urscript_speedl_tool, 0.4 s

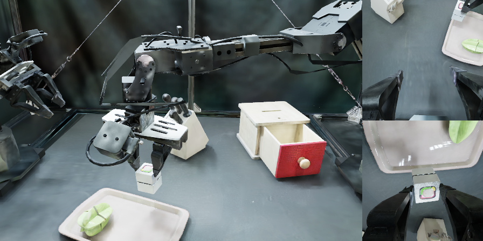R -67 312 486, -5 99 9, -92 -8 39, 33. L -285 235 619, 76 65 1, 2 -1 -100, 69. Camera 416, 0 40 92, 100 0 0

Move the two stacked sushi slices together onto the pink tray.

speedl(in_tool([0.010, 0.006, 0.049, 0.01, 0.00, -0.01]), a=5) # right
rq_move(171) # right
speedl(in_tool([0.000, 0.000, 0.000, 0.00, 0.00, 0.00]), a=5) # left
rq_move(0) # left
